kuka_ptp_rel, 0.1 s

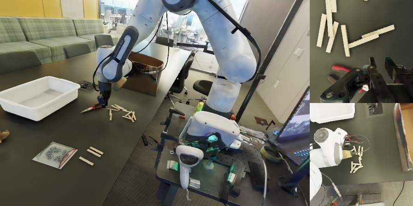R joints 1 42 1 -114 -7 158 -5, 594 31 77, 2 0 -100, -22 98 0, 21. Camera 89 662 599, 25 -82 -51, -91 -38 16

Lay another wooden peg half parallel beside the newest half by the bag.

PTP_REL {A1 -0.95, A2 0.53, A3 0.05, A4 0.75, A5 -0.11, A6 0.05, A7 -1.48}
